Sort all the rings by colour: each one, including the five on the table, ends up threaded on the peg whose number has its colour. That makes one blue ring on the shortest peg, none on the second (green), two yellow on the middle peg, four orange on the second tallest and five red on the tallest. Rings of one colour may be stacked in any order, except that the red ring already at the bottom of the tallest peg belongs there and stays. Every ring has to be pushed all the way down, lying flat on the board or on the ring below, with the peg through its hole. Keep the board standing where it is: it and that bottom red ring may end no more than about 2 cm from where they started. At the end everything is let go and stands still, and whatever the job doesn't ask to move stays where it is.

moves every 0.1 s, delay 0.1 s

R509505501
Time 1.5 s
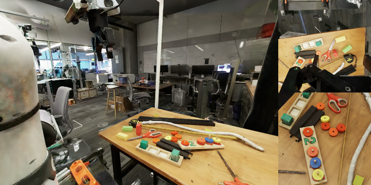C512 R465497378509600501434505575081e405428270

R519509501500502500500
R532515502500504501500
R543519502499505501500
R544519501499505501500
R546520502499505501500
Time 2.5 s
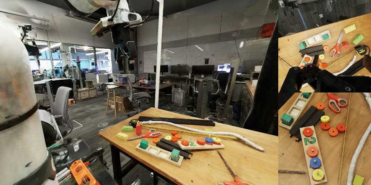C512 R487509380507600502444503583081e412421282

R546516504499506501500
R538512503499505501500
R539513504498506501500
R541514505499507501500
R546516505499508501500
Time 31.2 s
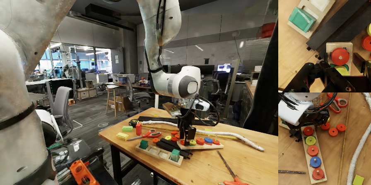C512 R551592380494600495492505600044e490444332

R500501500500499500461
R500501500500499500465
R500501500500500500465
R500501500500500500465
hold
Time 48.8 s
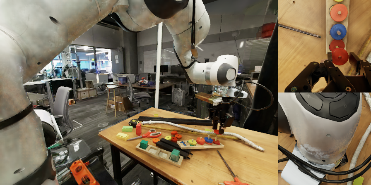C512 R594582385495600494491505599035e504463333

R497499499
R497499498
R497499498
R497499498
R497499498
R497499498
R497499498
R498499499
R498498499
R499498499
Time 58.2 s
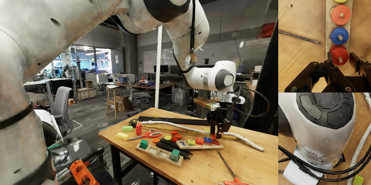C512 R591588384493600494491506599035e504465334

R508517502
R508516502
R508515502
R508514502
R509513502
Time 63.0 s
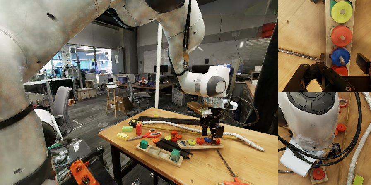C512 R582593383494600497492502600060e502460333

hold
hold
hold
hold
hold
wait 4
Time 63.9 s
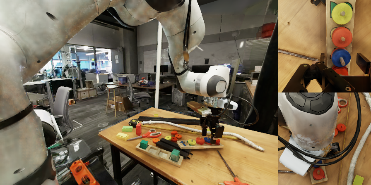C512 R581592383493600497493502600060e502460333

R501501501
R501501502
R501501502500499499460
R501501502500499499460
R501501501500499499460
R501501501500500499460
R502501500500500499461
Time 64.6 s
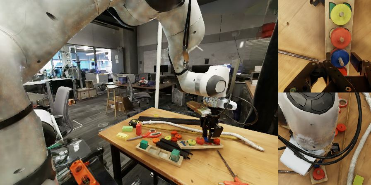C512 R581592384493600497492502600038e502460333

R502501500500500499465
R502501500500500499465
R502501500500500499465
hold
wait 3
R497497498499500501490
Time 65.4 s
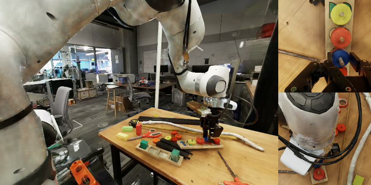C512 R581592384493600498492502600035e502460333

R494493495
R494489495
R494485495
R495481496
R495479496
R495479496
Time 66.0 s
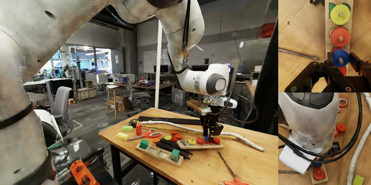C512 R582590384494600498492502600035e501458332

R494479495498500503490
R494480495498500503490
R494480496
R488480495
R481480495
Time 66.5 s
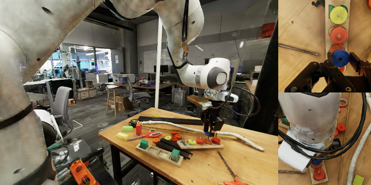C512 R582584384494600498492502600035e500455332

R466484495499500501490
R454486496
R458489497
R454494497500500499490
R452497497
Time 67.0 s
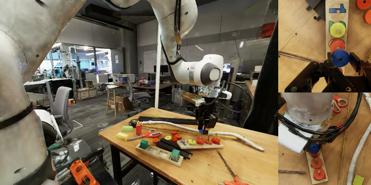C512 R573581383493600497491503600035e495448331

R451500496501500498490
R453504495
R459505495
R465505494
R474502496
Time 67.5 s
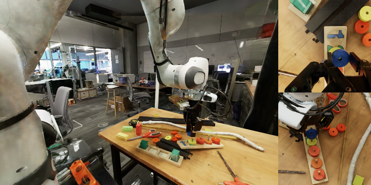C512 R558584382495600498491502600035e490442330

R483504497
R490504499
R493505500
R495506501
R496508501
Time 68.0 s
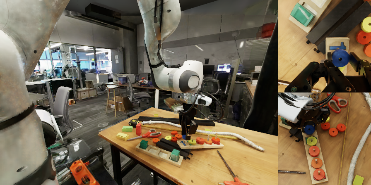C512 R553586381495600498491501600035e488441330

R497508502
R496508502498501500490
R496507501498501501490
R497505501
R498504501
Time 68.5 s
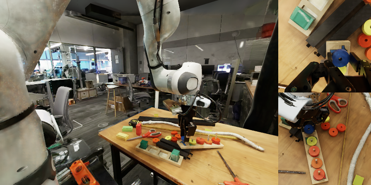C512 R551588381495600498492502600035e488441331

R499503501
R500503501
R500502501
R500502501
R500502501
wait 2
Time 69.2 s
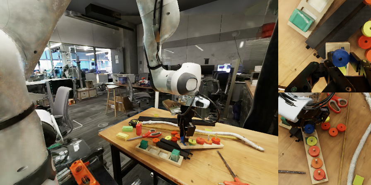C512 R551589381494600498492502600035e488442331

R502500499
R503500499
R502500500
hold
hold
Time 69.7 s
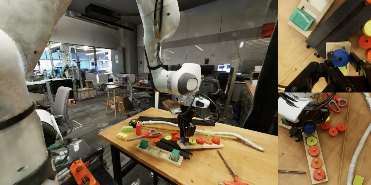C512 R551589381494600497492503600035e489442331

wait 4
R500500500
R500501500
R500503500
R500503500
R500504500
R500504500
R500504501
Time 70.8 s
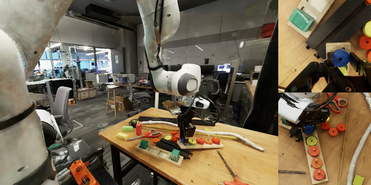C512 R551590381494600496492503600035e489443332

R500505500
R501507499
R503508498
R504508498
R504508499
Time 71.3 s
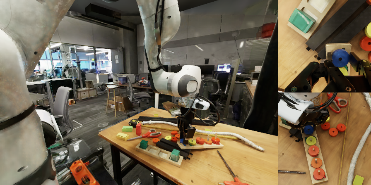C512 R551591380493600496492504600035e490443332

R503507500
R503507501502499498490
R503507502502499498490
R503506502
R502506501
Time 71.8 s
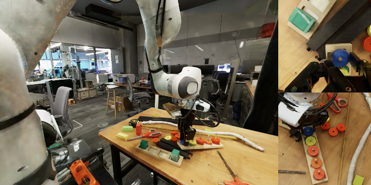C512 R551593380493600495492504600035e490444332

R502506501
R502506501
R502506501
R502506501
R500500500500500500490
R500500500
hold
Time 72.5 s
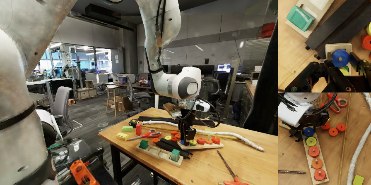C512 R552593380494600496492503600035e490444333

hold
R500500500500500500519
R500500500500500500519
R500500500500500500519
R500499500500500500512
R501498501
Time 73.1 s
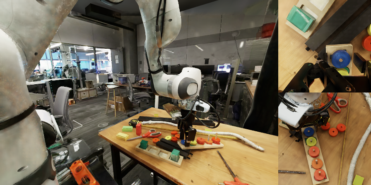C512 R551593380494600496492504600052e491445333

R501497501
R501497501
R500498500
hold
hold
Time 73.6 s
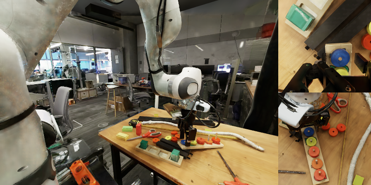C512 R552593380494600496492503600054e491445333

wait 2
R505496500500500500506
R511493500499500500506
R523492501
R533492502
R541495504
R546500505
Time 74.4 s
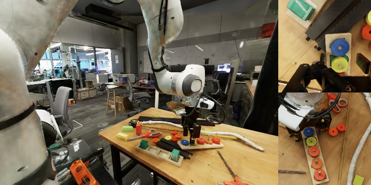C512 R558590381495600496493504600060e491445333

R549505506500498501500
R547509506
R537510505
R532512504
R527512503
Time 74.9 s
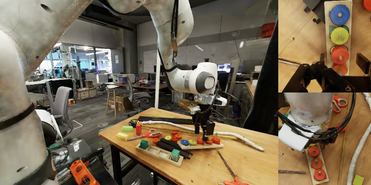C512 R573589382497600495493505600060e496452334

R525511503
R522510502
R517508501
R513509501
R510511500
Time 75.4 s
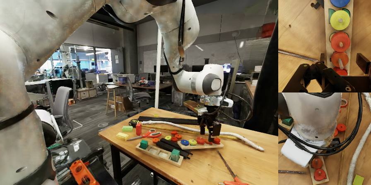C512 R580591383497600495493505600060e500457335

R509512500
R508513499
R507512499
R505510497
R502507496
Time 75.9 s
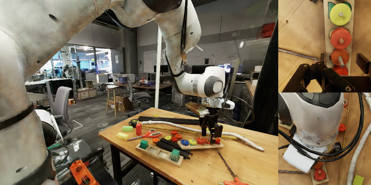C512 R582593384497600495492505600060e501460335

R501505497
R501504497
R501504498
R501504498
R501504498
R501504498
R501503498
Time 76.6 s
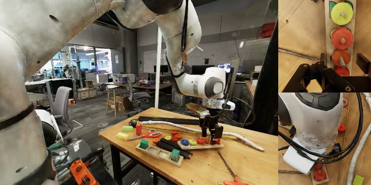C512 R582594383496600494492505600060e501461335

R501503500
R500501502
R499500503
R499500503
R499499502
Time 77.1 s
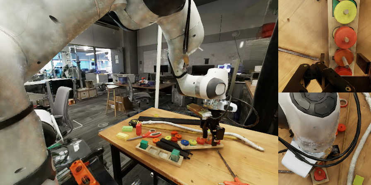C512 R583595383495600495491504600060e502462334

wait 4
R500500502
R501501505
R501501505
R501501505
R501501503
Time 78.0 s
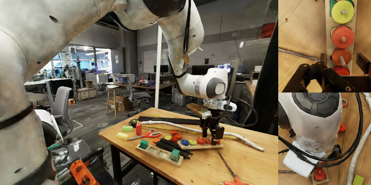C512 R583595384495600495491504600060e503462334

R500501502
R500501502
R500501502
hold
hold
hold
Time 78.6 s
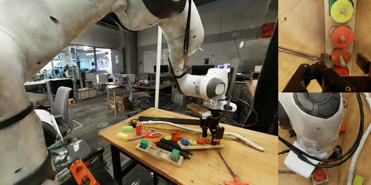C512 R583595384495600496491504600060e503463335

hold
hold
hold
hold
hold
hold
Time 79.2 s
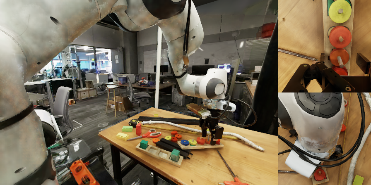C512 R583595385495600496491504600060e503463335

hold
R501500498
R501500497
R501500497499500500460
R500500498499500500460
R500499499499500500460
R500499500499500500460
R500500500500499500461
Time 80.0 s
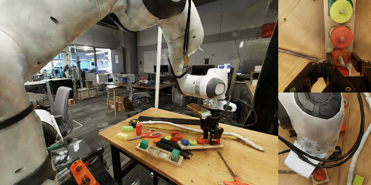C512 R583595384494600495492504600038e503463335

R500500500500499500465
R500500499500500500465
R500500499500500500465
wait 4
R497496499499499501490
R494493498
R495488499
R496484499
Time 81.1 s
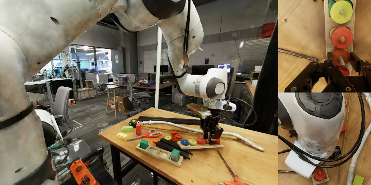C512 R583595384494600495492505600036e503463335

R497480498
R497477498
R497476498
R497477498
R496478497
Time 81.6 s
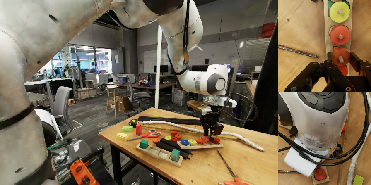C512 R583590384494600494491505599036e502461335

R496478497
R496479497
R495478497
R497477497
R498475497
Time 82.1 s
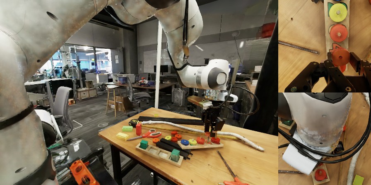C512 R584585385494600494492505599036e501458334

R511472500501499501490
R521472502502498500490
R522476503502498500490
R525488504503498500490
R524499504503498500490
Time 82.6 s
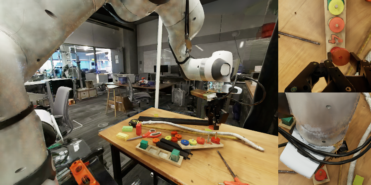C512 R588576386495600494491505599036e500457333

R523507504503498500490
R517514503503498500490
R511516502502498501490
R507515501
R506513501
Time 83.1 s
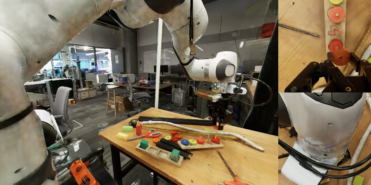C512 R593578386495600495490504599036e502461334

R505511501
R505509501
R503506500
R502504499502499501490
R502502499
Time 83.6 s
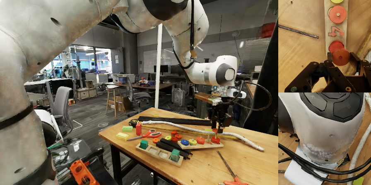C512 R593582386494600495490505599036e504464334

R503501499
R503501499
R503501499
R503501499
R503501499
R503501500
R502500501
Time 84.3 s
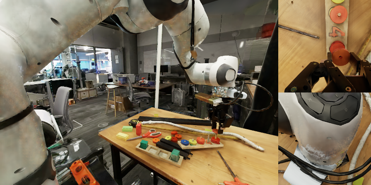C512 R593582386494600495490504599036e504464334

R501500503
R500500503
R500500503
hold
hold
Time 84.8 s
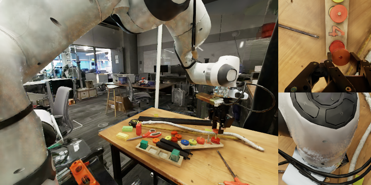C512 R594582386493600497489503599036e504465334

hold
hold
hold
R501501500
R501501501
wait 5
R499501500
R499502500
R499503500
R498503499
R498504499
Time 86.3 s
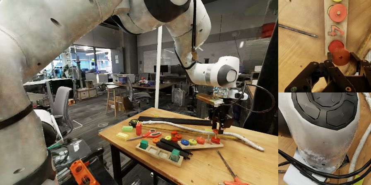C512 R594583386494600497489502599036e504465334

R498505499
R498505499
R498506499
R498509499
R499512499
R500500500
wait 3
R500497500
R500493500
R499495500
R498499499
R497500498
R497500498
R497500498
R497500498
R497500498
R497500498
R497499498
R498499498
R498499499
R498498499
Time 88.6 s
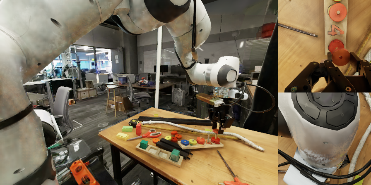C512 R594583386494600497489502599036e505465334

R499498499
R499498499
R499498499
R499498499
R499498499
R499498499
R499498499
R499498499
R499498499
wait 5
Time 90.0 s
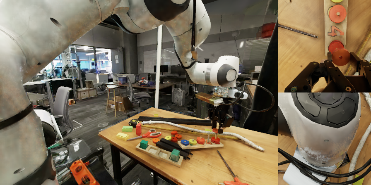C512 R594582386493600497489503599036e504465334

hold
hold
R501501500
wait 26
R502501501
R502501501
R502501501
R502500501
R503500501
R502500501
hold
hold
hold
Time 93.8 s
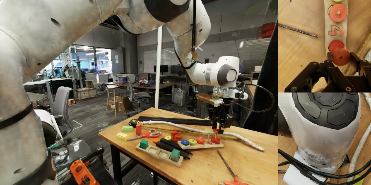C512 R594583386494600497489503599035e504465334

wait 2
R500500500
R499501500
R499502500
R499503499
R499504499
R499505500
R499508499
R498511499501500499490
R498511499
R500500500500500500490
R500500500
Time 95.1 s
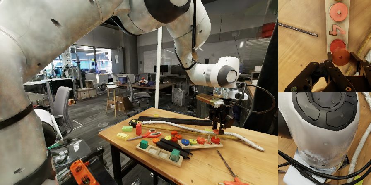C512 R595583386494600497489503599036e505466334

hold
hold
hold
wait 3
R498496499
R499491500
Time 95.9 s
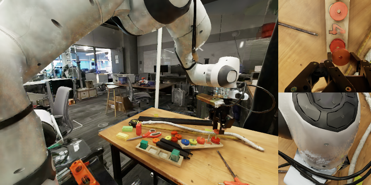C512 R595583386494600497489503599036e505466334

R498494500
R496497500
R495499500
R495499499
R495499499
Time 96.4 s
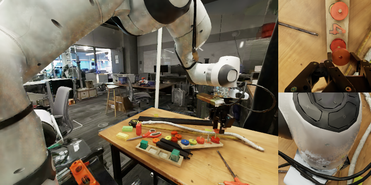C512 R595583386494600497489503599036e505466334

R495499500
R495499500
R495498500
R496498499
R496498499
R496498499
R496498499
R497498499
R498497500
R500497500
R501497500
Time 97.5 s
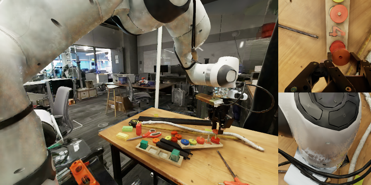C512 R594583386493600496489503599035e504465334

R502498501
R502500501
R502501501
R502502501
R501501500
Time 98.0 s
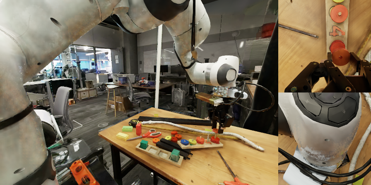C512 R594582386494600496489503599035e504464334

R501501500
hold
R500501501
R500501502
R500501502
R500501502
R500501502
R500501502
R500501502
R500501502
R500501502
R500501502
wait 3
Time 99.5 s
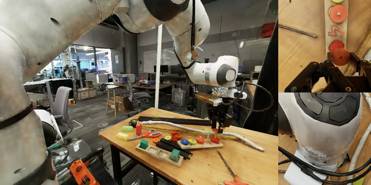C512 R593582387494600496489503599035e504465334

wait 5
R502501501
R502501501
R502500501
R502500501
hold
hold
hold
hold
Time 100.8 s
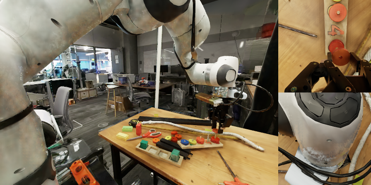C512 R594583387494600497489503599035e504465334

hold
hold
hold
R499499499
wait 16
R499500499
R499501499
R498502499
R498503499
R498504499
R498505499
R498507499501500499490
R499510499
R500510500
R501511501
R501513501
